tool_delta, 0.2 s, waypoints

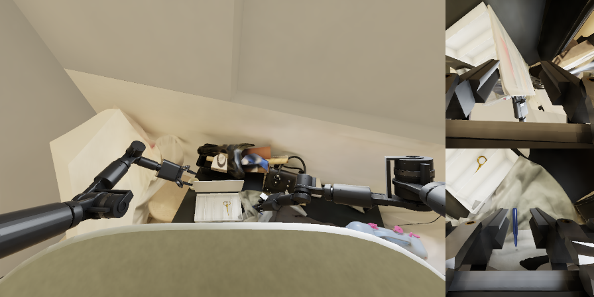R 206 869 342, -29 91 29, 71 0 71, 28. L -177 782 457, 74 67 6, 29 -40 87, 54. Base. Camera 982, 0 75 66, 100 0 0

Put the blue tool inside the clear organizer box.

R500500499500500500499 L500500500500500500502 B500500500
